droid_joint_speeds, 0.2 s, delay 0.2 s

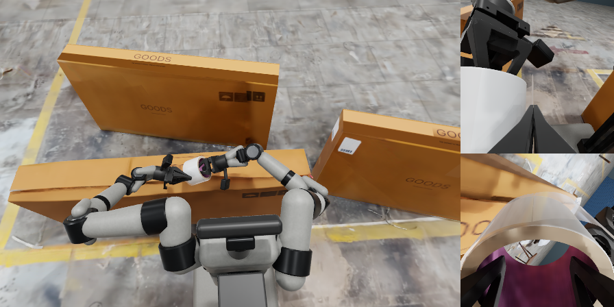R joints -23 27 -40 -109 -91 -55 -7, 380 118 892, 1 86 -50, -48 45 75, 58. L joints -36 78 -64 -100 58 -30 -74, 328 164 920, -14 -97 -22, -98 10 15, 0. Camera -169 24 1924, 51 -3 -86, -6 -100 -1

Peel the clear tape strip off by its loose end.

[0.06, 0.26, -0.23, -0.15, 1.83, 1.21, -1.04, 0.00, -0.12, 0.15, 0.04, -0.03, 0.18, 0.08, -0.19, 1.00]
